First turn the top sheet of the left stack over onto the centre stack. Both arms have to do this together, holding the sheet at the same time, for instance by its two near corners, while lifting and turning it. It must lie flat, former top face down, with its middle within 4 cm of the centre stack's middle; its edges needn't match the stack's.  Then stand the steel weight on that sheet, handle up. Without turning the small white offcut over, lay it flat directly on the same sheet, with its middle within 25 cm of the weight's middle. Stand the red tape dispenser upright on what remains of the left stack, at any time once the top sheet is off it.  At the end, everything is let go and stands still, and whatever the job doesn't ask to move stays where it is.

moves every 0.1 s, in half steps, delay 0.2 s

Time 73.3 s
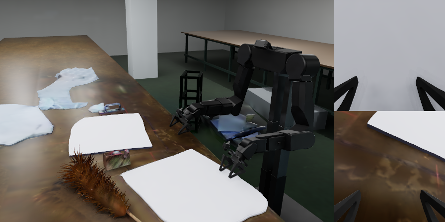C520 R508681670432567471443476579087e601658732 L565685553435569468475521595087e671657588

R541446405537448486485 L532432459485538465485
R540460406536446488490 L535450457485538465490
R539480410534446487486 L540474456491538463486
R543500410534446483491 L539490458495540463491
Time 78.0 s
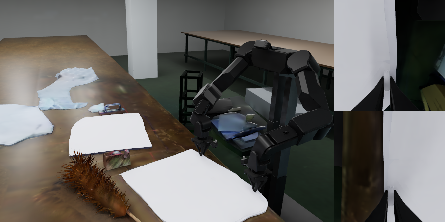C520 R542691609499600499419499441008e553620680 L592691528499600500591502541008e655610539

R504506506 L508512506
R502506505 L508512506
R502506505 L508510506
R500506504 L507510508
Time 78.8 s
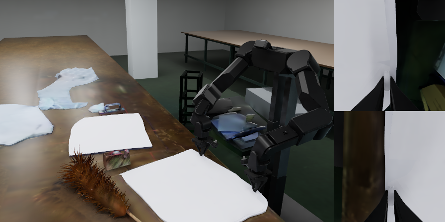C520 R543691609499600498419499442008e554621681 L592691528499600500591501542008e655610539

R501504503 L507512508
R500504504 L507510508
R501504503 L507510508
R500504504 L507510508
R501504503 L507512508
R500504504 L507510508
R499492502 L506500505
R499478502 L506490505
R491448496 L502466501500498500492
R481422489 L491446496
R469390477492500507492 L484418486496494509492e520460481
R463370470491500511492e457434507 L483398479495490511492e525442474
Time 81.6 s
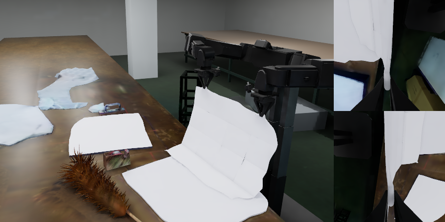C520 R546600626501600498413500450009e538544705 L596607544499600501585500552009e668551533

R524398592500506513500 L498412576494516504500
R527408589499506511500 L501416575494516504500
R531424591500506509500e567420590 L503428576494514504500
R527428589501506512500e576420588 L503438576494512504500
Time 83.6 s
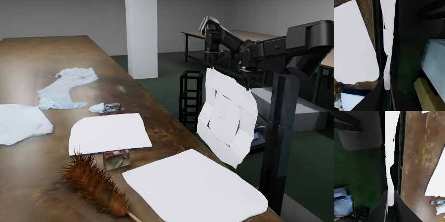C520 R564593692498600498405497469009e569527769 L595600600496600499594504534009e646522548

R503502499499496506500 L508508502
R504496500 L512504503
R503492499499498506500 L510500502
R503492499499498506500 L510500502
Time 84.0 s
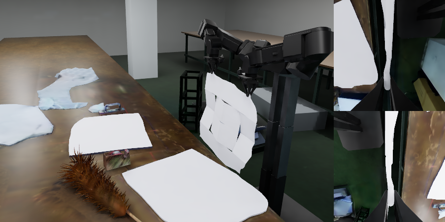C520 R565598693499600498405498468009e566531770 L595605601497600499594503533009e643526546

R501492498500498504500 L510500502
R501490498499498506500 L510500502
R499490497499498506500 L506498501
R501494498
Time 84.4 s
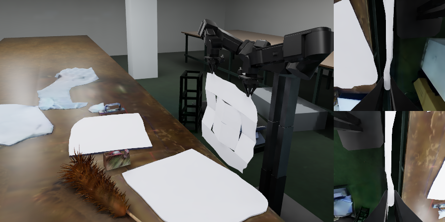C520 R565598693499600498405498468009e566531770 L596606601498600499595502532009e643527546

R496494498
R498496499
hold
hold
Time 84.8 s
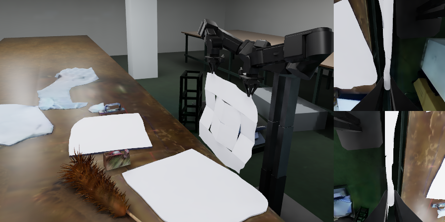C520 R565598693497600498406497467009e567531770 L597606601498600500595502532009e643527546

hold
hold
hold
hold
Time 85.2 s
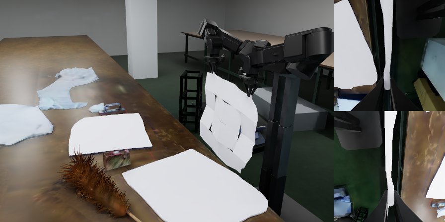C520 R565598693497600498406496467009e567531770 L597606601498600500595502532009e643527546

hold
hold
hold
hold
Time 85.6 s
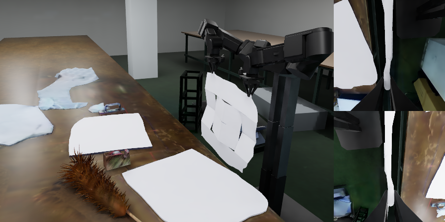C520 R565598693497600498406496467009e567531770 L597606601498600500595502532009e643527546

hold
hold
hold
hold
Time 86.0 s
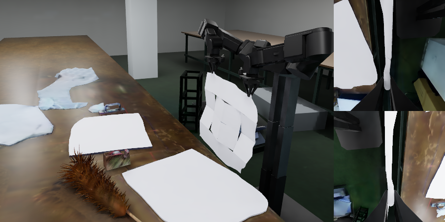C520 R565598693497600498406496467009e567531770 L597606601498600500595502532009e643527546

hold
hold
hold
hold
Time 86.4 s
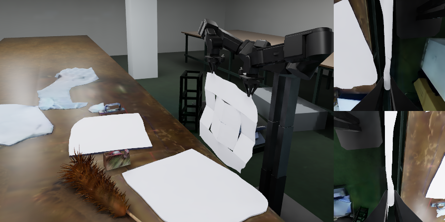C520 R565598693497600498406496467009e567531770 L597606601498600500595502532009e643527546

hold
hold
hold
hold
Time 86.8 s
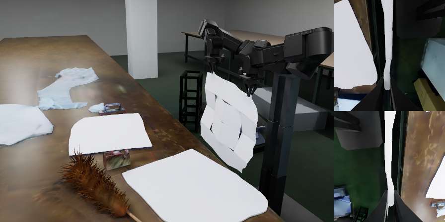C520 R565598693497600498406496467009e567531770 L597606601498600500595502532009e643527546

hold
hold
hold
hold
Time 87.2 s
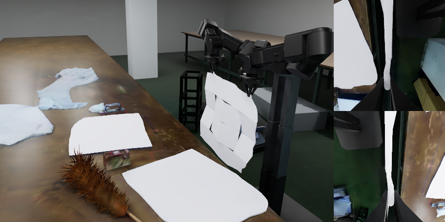C520 R565598693497600498406496467009e567531770 L597606601498600500595502532009e643527546

hold
hold
hold
hold
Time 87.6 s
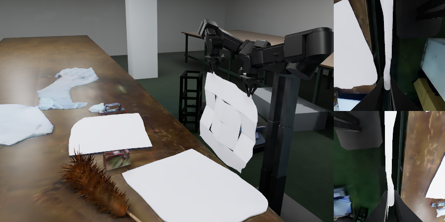C520 R565598693497600498406496467009e567531770 L597606601498600500595502532009e643527546

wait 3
B505496500
B508492499
B510488498
B512484498
B513482498
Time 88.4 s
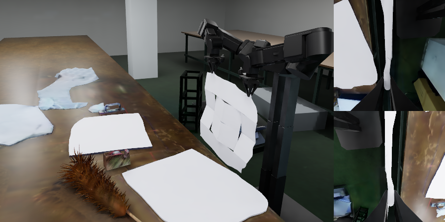C520 R564598693497600498406496467009e566531770 L596606601498600500595502532009e643527546

B513482498
B513482498
B512482498
B512483498
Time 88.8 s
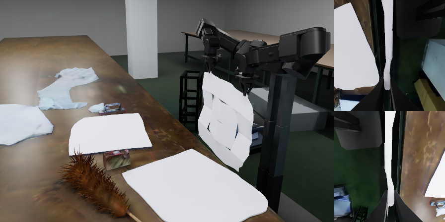C520 R560598696497600498406496467009e562531773 L592606604498600500595502532009e639527549

B512483497
B512483497
B512483497
B512482498
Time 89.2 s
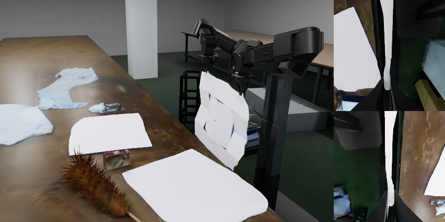C520 R556598699497600498405496468009e559531776 L588606607498600500595502531009e634527551

B512482498
B513482498
B513482498
B513483497
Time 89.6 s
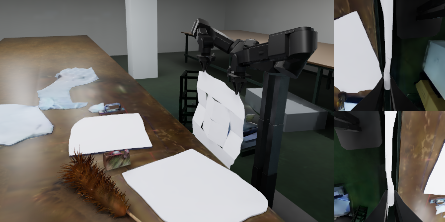C520 R553598702497600498405496468009e555531779 L583606610498600500595502531009e629527554

B512483497
B512483498
B512483498
B512482498
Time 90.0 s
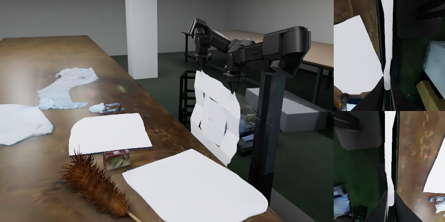C520 R549598706497600498405496469009e551531782 L579606613498600500595502530009e624527557

B512482498
B513482497
B513482497
B513483498
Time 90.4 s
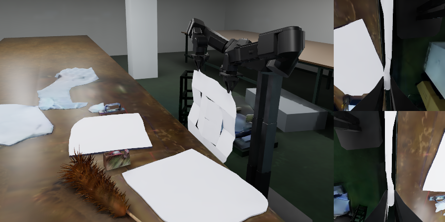C520 R545598709497600498405496469009e548531786 L575606616498600500595502530009e620527560

B512483498
B512483498
B512483497
B512482497
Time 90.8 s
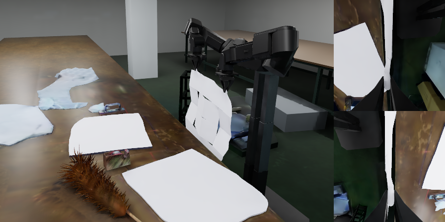C520 R541598712497600498405496470009e544531789 L570606620498600500596502529009e615527563

B512482498
B513482498
B513482498
B513483497
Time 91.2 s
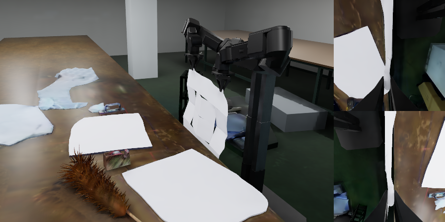C520 R537598715497600498405496470009e541531792 L566606623498600500596502529009e611527566

B512483497
B512483498
B512483498
B512483498
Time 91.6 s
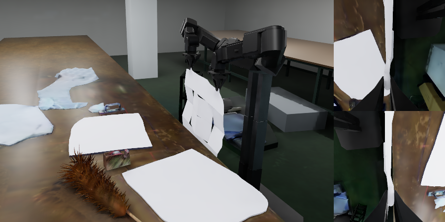C520 R533598719497600498405496471009e537531796 L561606626498600500596502528009e606527569

B513482498
B513482498
B513482497
B512482497
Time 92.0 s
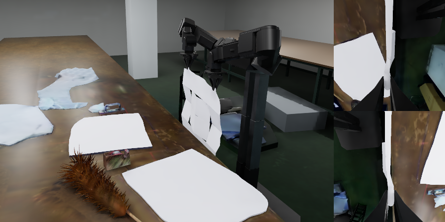C520 R529598722497600498404496471009e534531799 L557606629498600500596502528009e602527572

B512483498
B512483498
B512483498
B512483497
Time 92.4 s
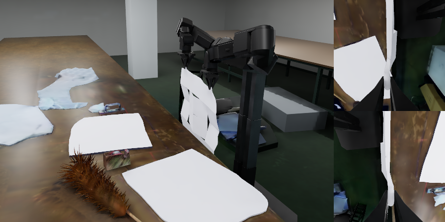C520 R525598726497600498404496471009e530531802 L553606633498600500596502528009e597527575

B512483497
B513482497
B513482498
B513482498
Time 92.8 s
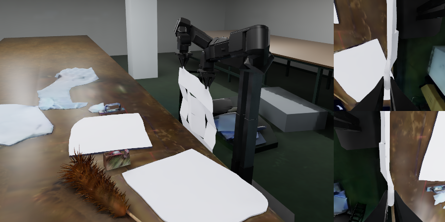C520 R521598729497600498404496472009e527531806 L549606636498600500596502527009e593527578

B513482498
B512483498
B512483498
B512483497
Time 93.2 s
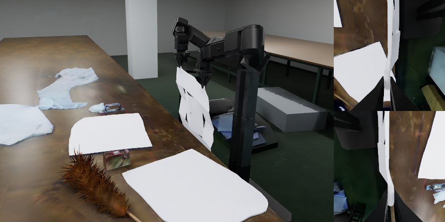C520 R517598732497600499404496472009e523531809 L544606639498600500596502527009e588527581

B512483497
B512483497
B513483498
B513483498
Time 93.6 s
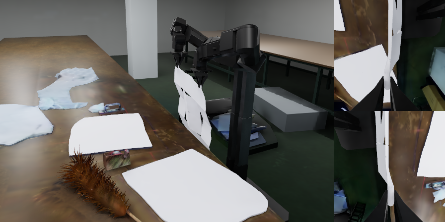C520 R514598736497600499404496473009e520531812 L540606642498600500596502526009e583527584

B513482498
B512482498
B512482497
B512482497
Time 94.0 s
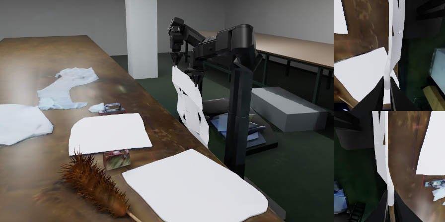C520 R510598739497600499404496473009e516531816 L536606645497600500597502526009e579527587

B512483497
B513483498
B513483498
B513483498
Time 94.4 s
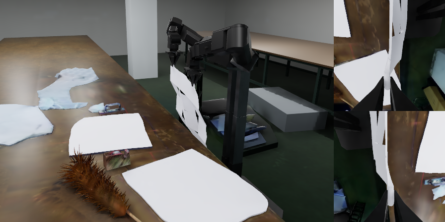C520 R506598743497600499404496474009e513531819 L532606649497600500597502525009e574527591

B512483498
B512483498
B512483497
B512482497
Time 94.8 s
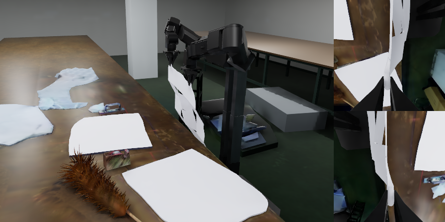C520 R502598746497600499404496474009e509531822 L528606652497600500597502525009e570527594

B513482498
B513482498
B513483498
B512483498
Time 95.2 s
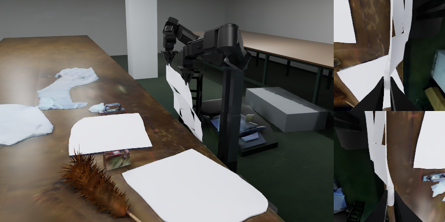C520 R499598749497600499403496474009e506531826 L523606656497600500597502525009e566527597

B512483497
B512483497
B512483498
B513482498
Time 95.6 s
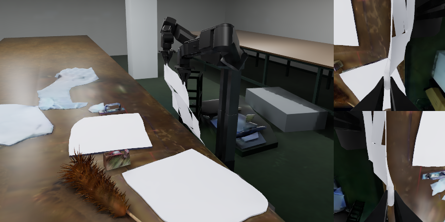C520 R495598753497600499403496475009e503531829 L519606659497600500597502524009e561527600

B513482498
B513482498
B513483497
B512483497
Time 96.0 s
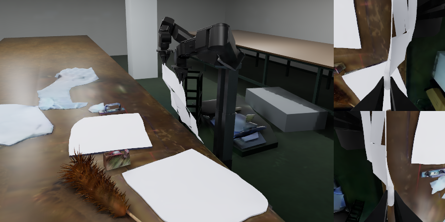C520 R491598756497600499403496475009e499531833 L515606662497600500597502524009e557527603

B512483497
B512483498
B512483498
B512483498
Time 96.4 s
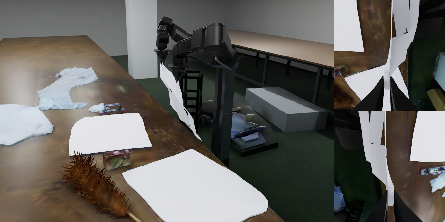C520 R487598760497600499403496476009e496531836 L511606666497600500597502523009e552527606

B513483498
B510487498
B508491499
B505495499
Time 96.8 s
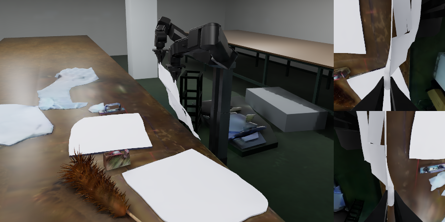C520 R484598763497600499403496476009e493531840 L507606669497600500597502523009e548527609

hold
hold
hold
R500514500e498514499 L500516500e500514500
